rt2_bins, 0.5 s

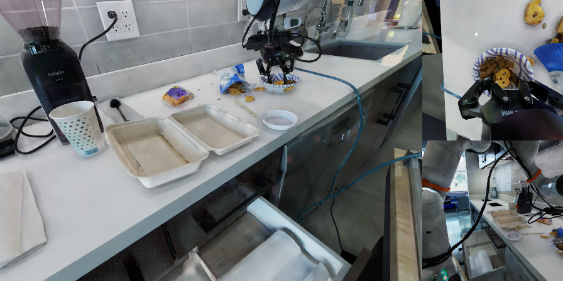R 504 -311 26, -19 -6 -98, 98 5 -20, 51. Camera 246 444 290, 52 -65 -56, -81 -58 -7

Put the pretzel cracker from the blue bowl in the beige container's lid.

0 128 128 125 128 128 128 100
